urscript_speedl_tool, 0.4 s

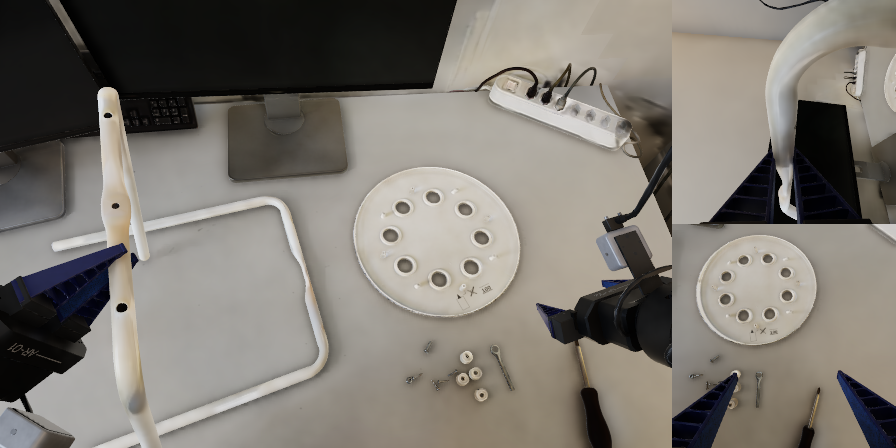R 332 642 219, -19 82 54, 95 1 33, 103. L -187 389 165, 79 -8 61, 12 99 -2, 18. Camera 838, 0 89 46, 100 0 0

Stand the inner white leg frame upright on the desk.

speedl(in_tool([0.000, 0.000, 0.000, 0.00, 0.00, 0.00]), a=5) # right
rq_move(0) # right
speedl(in_tool([0.024, -0.040, 0.028, 0.41, 0.21, -0.24]), a=5) # left
rq_move(255) # left
